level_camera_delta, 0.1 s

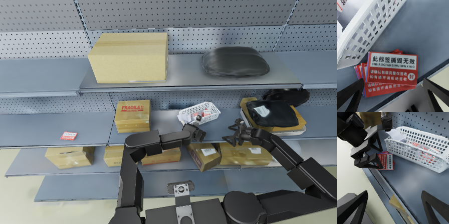R 317 796 573, -70 50 51, 59 -1 81, 83. L 149 889 631, 25 87 43, 87 0 -50, 91. Base. Camera 925, -1 73 68, 100 2 0

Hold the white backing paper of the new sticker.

R500500500500500500502 L500500500500500500502 B500500500
